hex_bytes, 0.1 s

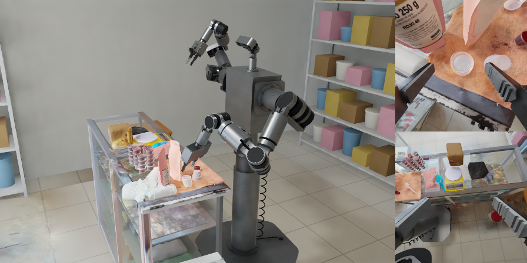R -53 394 2379, -54 82 -22, -34 3 94, 78. L -46 764 1597, -36 89 30, 64 -1 77, 63. Camera 877, 0 34 94, 100 0 0

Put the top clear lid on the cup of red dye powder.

80080080080080080000F8058148397FC80480F36F
